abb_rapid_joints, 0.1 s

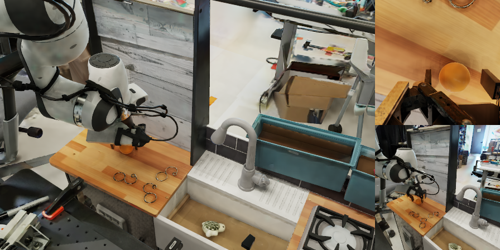R joints 22 57 2 -105 7 174 -18, 586 262 144, 15 12 -98, -56 83 1, 68. Camera 80 -349 882, 61 45 -65, 60 -80 0
MoveAbsJ [21.8,57.4,2.0,-104.8,7.0,173.7,-17.9], vmax, fine, tool0;
g_MoveTo 68.3;

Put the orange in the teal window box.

MoveAbsJ [21.6,60.1,2.2,-102.0,6.6,174.3,-18.4], vmax, fine, tool0;
g_MoveTo 67.7;
